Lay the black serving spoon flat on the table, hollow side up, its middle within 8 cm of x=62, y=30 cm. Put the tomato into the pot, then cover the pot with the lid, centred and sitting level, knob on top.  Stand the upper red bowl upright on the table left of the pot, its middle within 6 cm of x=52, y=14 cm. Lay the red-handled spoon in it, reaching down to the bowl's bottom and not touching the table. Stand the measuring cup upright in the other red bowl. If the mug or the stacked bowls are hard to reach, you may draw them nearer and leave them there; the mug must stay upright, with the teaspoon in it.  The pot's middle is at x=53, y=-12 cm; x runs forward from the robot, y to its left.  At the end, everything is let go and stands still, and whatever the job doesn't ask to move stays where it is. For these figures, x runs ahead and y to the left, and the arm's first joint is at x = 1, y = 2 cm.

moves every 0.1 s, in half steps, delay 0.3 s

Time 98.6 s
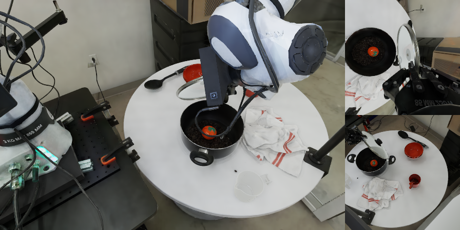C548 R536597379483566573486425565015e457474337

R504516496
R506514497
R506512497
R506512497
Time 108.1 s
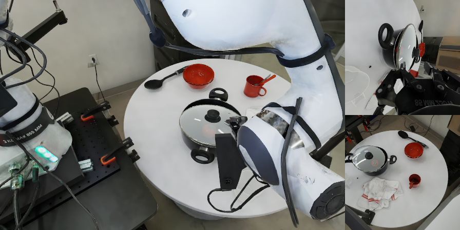C548 R543625346483558580489418557058e479499325

R500452502498500500500
R493438525471490491500
R485430549445482484500
R475454580420472477506
R467474603404466474506
R460496608399464471507
R457514600397464469500
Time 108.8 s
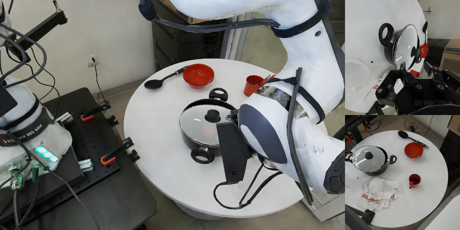C548 R544620347482570569481428567058e474491330

R461522582403468469505
R469524565407470470500
R482518538428480476500
R496514518446486480500
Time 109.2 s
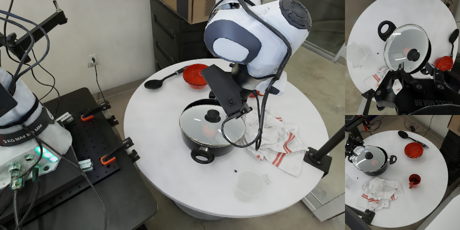C548 R540619365486597521456475586067e459479351

R513510491467496488500
R523504474479502492500
R525500471488504495500
R525498475492504497500
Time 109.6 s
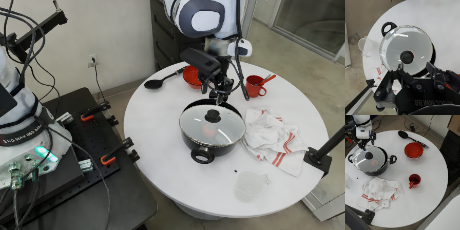C548 R533622377497599485443511581069e450479367

R522498484492504497500
R519500490494502497500
R517500494494502497500
R512502499
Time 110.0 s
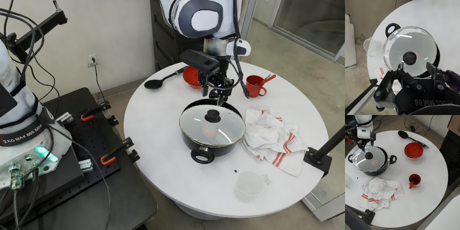C548 R534622374499598480443516581069e449480370

R506502503
hold
hold
hold
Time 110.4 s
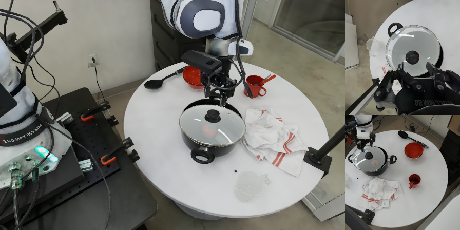C548 R536622373500598478444518581069e449481371

R496496498
R496496498
R498498500
hold
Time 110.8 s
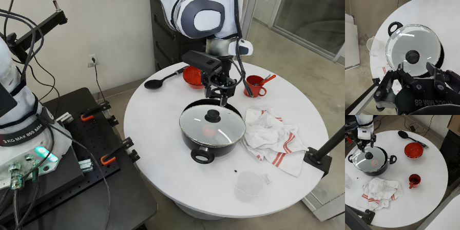C548 R537622373500597477444519581069e449482372

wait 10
R498512500
R498524496
R499538494
R499548492
R503558490
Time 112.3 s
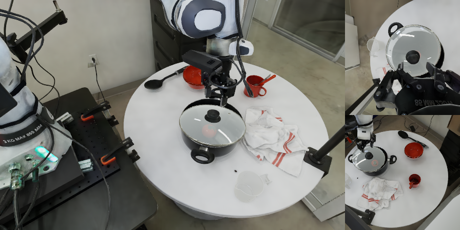C548 R536622373500597477445519581069e449482372

R505562492
R509566493
R511566493
R513558495
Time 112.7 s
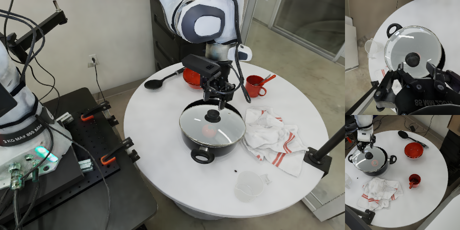C548 R535626372498597478445518581069e451483372

R513552495
R514538500
R514528501
R514522501
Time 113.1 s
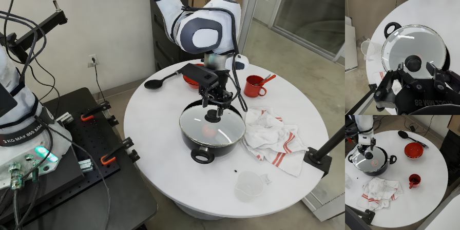C548 R535633371498597477445518581069e454486373

R514518503
R512518501
R510516501
R506514499500498500460
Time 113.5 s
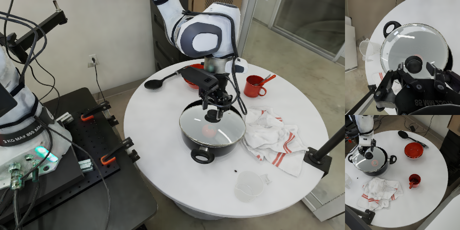C548 R535635371498597477445518581069e455488374

R504508500500500500460
R502502500500500500460
R502498500500500500460
R500496500500500500460
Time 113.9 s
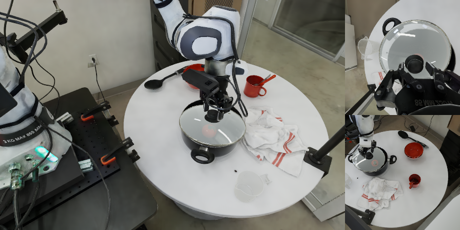C548 R536637371499597478444518581061e456490375

R500496500500500500460
R500496500500500500460
R500496500500500500460
R500496500
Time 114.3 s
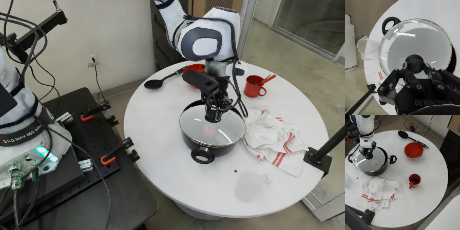C548 R536638371499597478444518581046e456490375

R500496500
R500496500
R500496500
R500496500
R500496500
R500496500
R500496500
R500496500
R500496500
R500496500
R500496500
R500496500
R500496500
R500496500
R500496500
R500496500
R499478506516500500490
R501460512532498499490
R498452516540498500490
R495448512542498500490
R489460507530500499490
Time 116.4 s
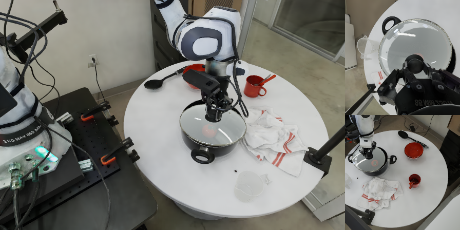C548 R537637371499598480444516581046e457489373

R485476508518500498490
R481492510508500499490
R478504514
R480508514
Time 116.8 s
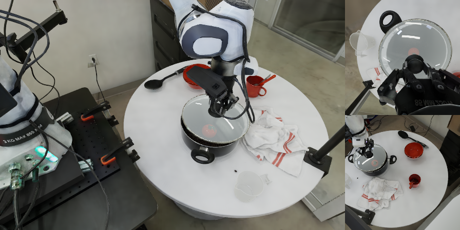C548 R539630372499600497443502582046e458483363

R483508508
R487506505
R494502501
hold
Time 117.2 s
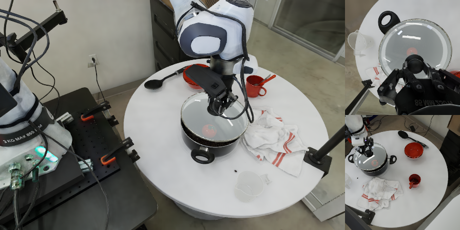C548 R538630373499600499443500582046e458482361

R500496500
R502496500
hold
hold
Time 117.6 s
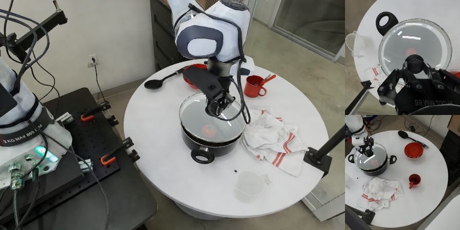C548 R536630373499600500443500582046e458482362

hold
hold
hold
R500510500
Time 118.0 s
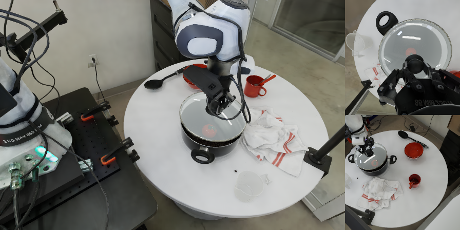C548 R537630374500600500443500582046e458482362

R502520504496500498490
R503530506
R505540509494500497490
R507544507494502497490
R510544505494502497490
R512538505496504498490
R513532505
R515526508
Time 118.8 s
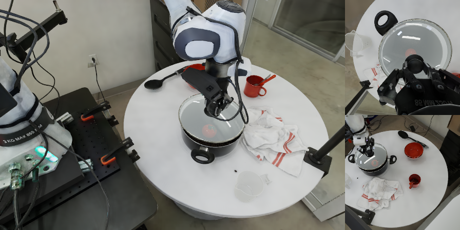C548 R536633374500600499442501582046e458483363

R517520508
R517516508
R517516508
R515516508
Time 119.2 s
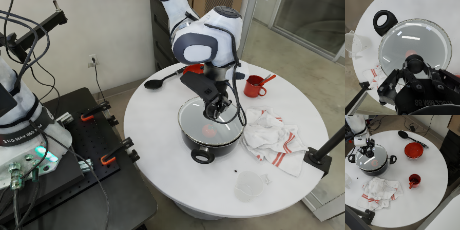C548 R535636374501600497442502581046e459485364

R515516508
R513516505
R510512503
R506508501
R504502498
